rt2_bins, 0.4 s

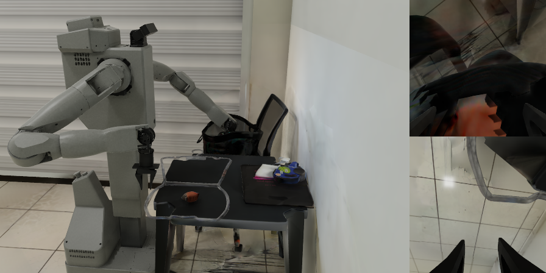R 212 -414 135, -1 -19 -98, 99 14 -4, 33. L 489 399 -75, -14 -49 -86, -83 53 -17, 87. Camera 589 -1689 830, -10 93 -34, 99 11 0

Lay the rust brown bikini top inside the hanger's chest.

0 128 128 128 128 128 128 159 125 130 126 135 128 121 5
